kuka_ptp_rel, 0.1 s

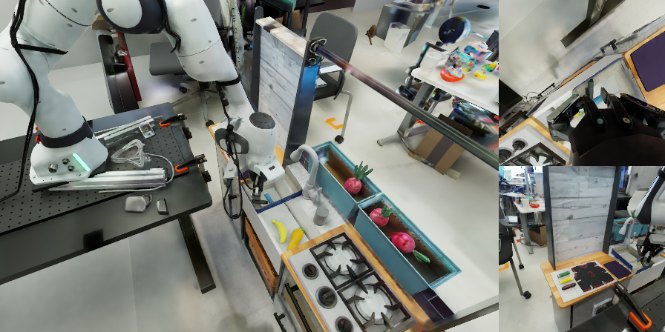R joints -14 53 -9 -110 24 163 -10, 514 -240 36, -1 1 -100, 52 85 0, 30. Camera 272 -754 811, 25 63 -74, 93 -38 0

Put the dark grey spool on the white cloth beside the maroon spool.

PTP_REL {A1 -0.10, A2 0.44, A3 0.12, A4 0.29, A5 0.00, A6 0.17, A7 0.00}
GRIP(29.7)
